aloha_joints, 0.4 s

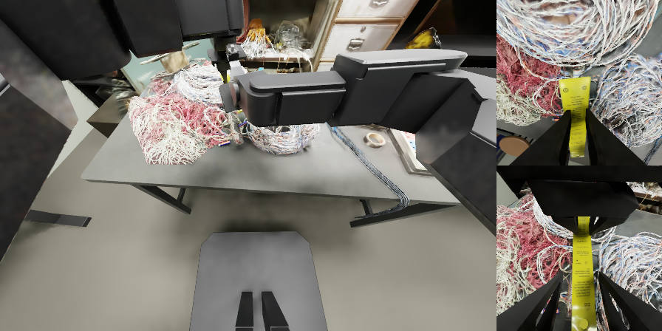R joints -76 9 91 -101 -80 -73 34, 629 67 125, 74 27 -62, 34 -94 0, 53. L joints 94 -8 -101 57 111 68 -70, 709 90 132, 8 6 -100, 35 -94 -3, 20. Torso joints 140. Base. Camera 219 27 396, 51 1 -86, -1 -100 -1
[1.632, -0.148, -1.758, 0.999, 1.938, 1.180, -1.230, 0.20, -1.330, 0.161, 1.597, -1.771, -1.388, -1.270, 0.600, 0.53, 0.140, 0.000, 0.000, 0.000]

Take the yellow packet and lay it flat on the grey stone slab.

[1.632, -0.148, -1.758, 0.999, 1.938, 1.180, -1.230, 0.14, -1.308, 0.159, 1.589, -1.754, -1.338, -1.256, 0.626, 0.49, 0.140, 0.000, 0.000, 0.000]
